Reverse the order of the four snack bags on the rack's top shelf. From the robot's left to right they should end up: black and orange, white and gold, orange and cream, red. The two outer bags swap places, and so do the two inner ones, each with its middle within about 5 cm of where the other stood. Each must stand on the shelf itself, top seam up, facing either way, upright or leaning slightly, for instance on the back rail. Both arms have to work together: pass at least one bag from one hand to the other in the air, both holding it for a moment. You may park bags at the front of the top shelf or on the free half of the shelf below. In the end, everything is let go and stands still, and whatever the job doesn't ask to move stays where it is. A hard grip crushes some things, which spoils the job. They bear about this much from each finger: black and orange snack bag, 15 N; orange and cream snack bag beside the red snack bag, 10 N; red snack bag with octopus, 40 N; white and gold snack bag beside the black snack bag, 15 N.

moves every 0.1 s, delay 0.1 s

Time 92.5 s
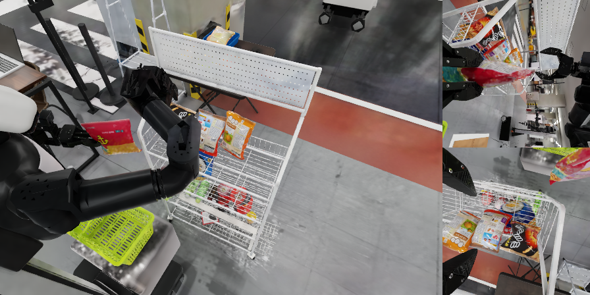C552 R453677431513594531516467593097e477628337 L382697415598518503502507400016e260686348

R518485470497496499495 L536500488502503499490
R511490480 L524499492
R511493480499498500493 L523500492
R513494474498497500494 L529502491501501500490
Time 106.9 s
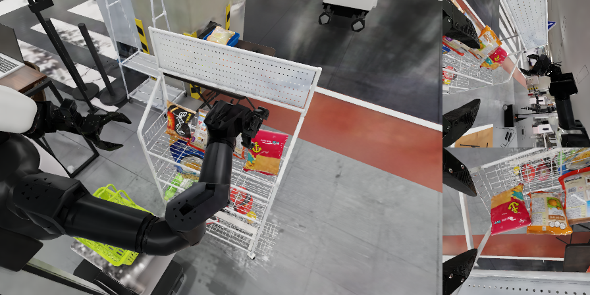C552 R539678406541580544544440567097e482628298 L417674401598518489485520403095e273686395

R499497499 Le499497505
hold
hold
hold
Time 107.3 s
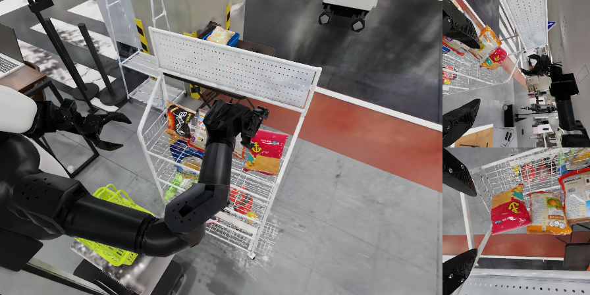C552 R539677406541580544544440567097e482628296 L417674401598518489485520403095e272686396

R498505496505504503500
R495511493509508507500
R494518489510510509500
R492519490511511510500
R492519489511511511500
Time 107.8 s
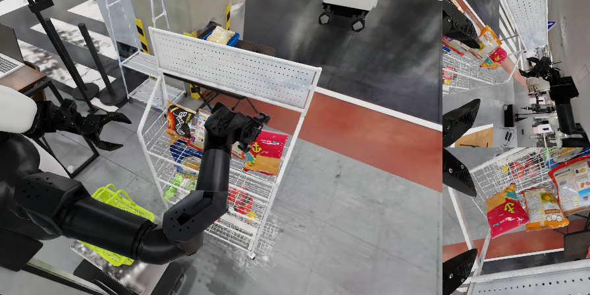C552 R537682403538577551559437551097e481628292 L417674401598519488485520403095e272686396

R492519489511511511500
R494519489511512510500
R493519489511512510500
R493519489512511511500
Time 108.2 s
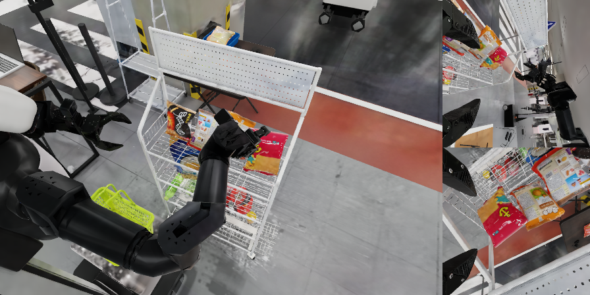C552 R534689400536573558575441529097e479628285 L417674401598518489485520403095e272686396

R494519488512511511500
R495522488511512511500
R495525489510512511500
R498527492511512511495
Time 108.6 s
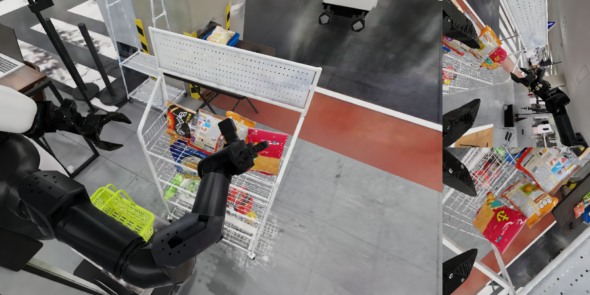C552 R531695397534568565587451505097e477628280 L417674401598518489485520403095e272686396

R502530493511512510495
R505534494511512511491
R506537496510512511493
R509540499510513511488
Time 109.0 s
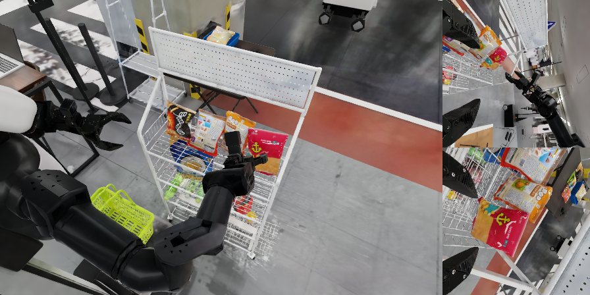C552 R533706397536561571592465483089e477630280 L417674401598518489485520403095e272686396

R509542501510512511490
R507530498505507507493
R508530498505507506489
R511531504509510508491
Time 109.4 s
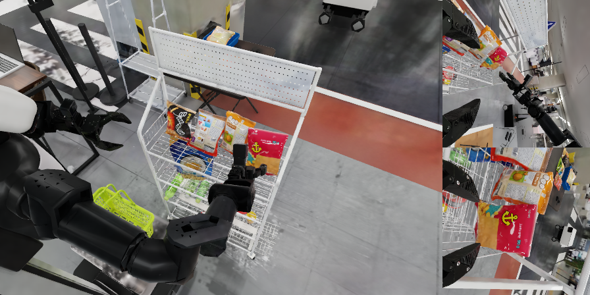C552 R535716398538557573593478469079e478634284 L417674401598518489485520403095e272686396

R507533500505508507493
R508532500505508506490
R512531505508509507492
R508533502505507506494
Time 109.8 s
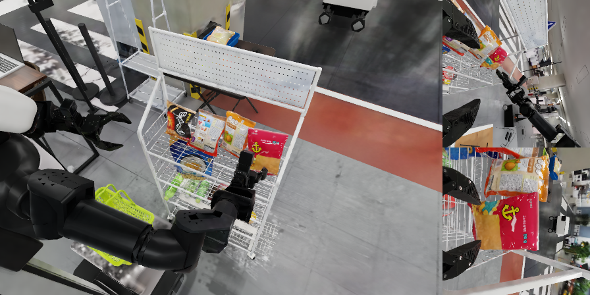C552 R539728402541551576589494455067e479642292 L417674401598518489485520403095e272686396

R509531505503505504495e496527518
R513529513503504503500e495531523
R508521510502502502500
R509517510
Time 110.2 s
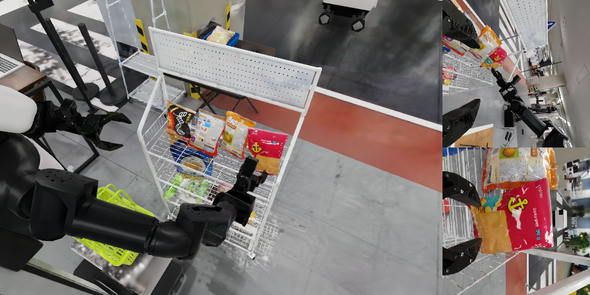C552 R542738406542550576587501451063e478652301 L417674401598518489485520403095e272686396

R513516514
R510513518
R510506515
R511501514
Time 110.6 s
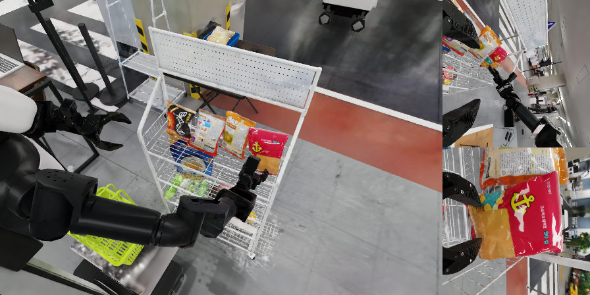C552 R545743411542550576587500451063e477657308 L417674401598518489485520403095e272686396

R510500516
R503492504
R497483491
R493472479
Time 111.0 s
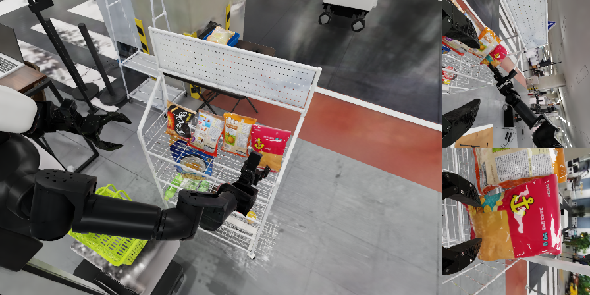C552 R547741415542550576587500451063e476657311 L417674401598518489485520403095e272686396

R487467477
R485465477
R484466478
R487473482
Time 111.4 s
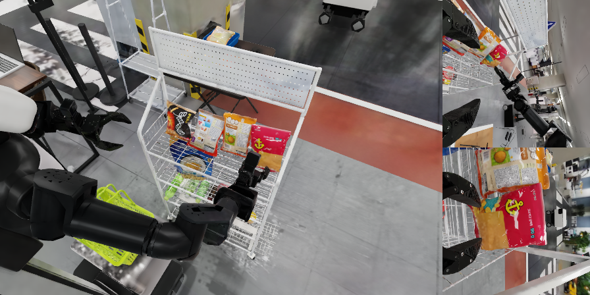C552 R542727404543550575587500451063e479645296 L417674401598518489485520403095e272686396

R491479487
R495490494
R499496498
hold
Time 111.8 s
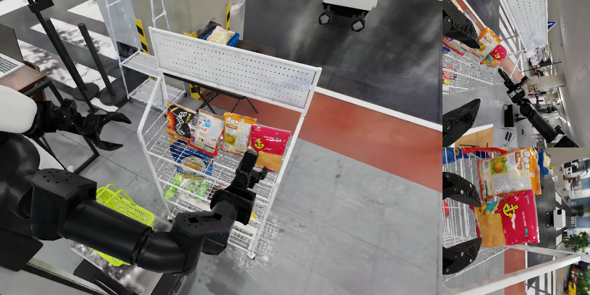C552 R540722401542550576587500451063e479640289 L417674401598518489485520403095e272686396

hold
hold
hold
hold
hold
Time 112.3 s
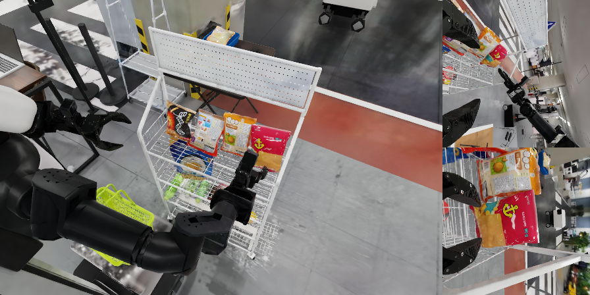C552 R540722401543550576587500451063e479640289 L417674401598518489485520403095e272686396

hold
hold
hold
hold
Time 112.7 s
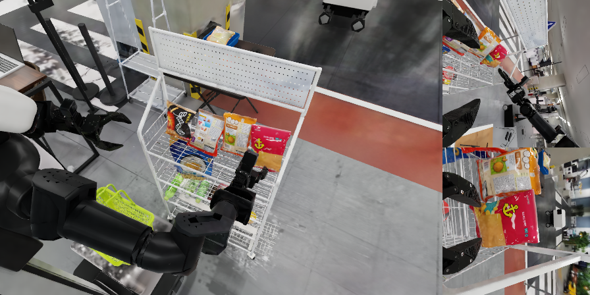C552 R540721401543550576587500451063e479640289 L417674401598518489485520403095e272686396

hold
hold
hold
hold
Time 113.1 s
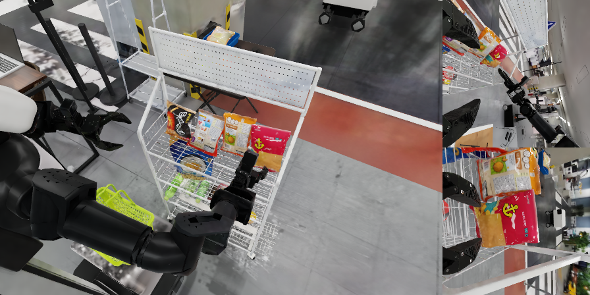C552 R540721401543550576587500451063e479640289 L417674401598518489485520403095e272686396

hold
hold
hold
hold
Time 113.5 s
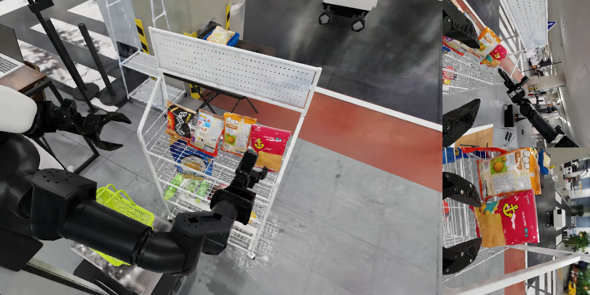C552 R540721401543550576587500451063e479640289 L417674401598518489485520403095e272686396

done
